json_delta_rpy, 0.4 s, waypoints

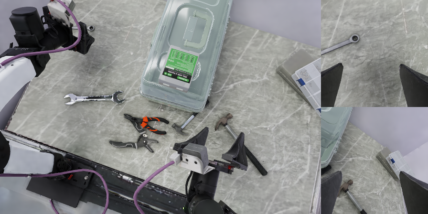R 254 -119 245, 100 5 -1, 5 -76 64, 89. L 447 398 122, 85 -12 -52, -13 -99 2, 88. Camera 160 16 763, 20 6 -98, 33 -95 1

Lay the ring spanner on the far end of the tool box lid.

{"right": {"position": {"x": -0.1, "y": 0.0, "z": 0.2}}, "left": {"position": {"x": 29.8, "y": 78.0, "z": -71.9}, "rotation": {"roll": -0.9, "pitch": -7.7, "yaw": -9.8}}}
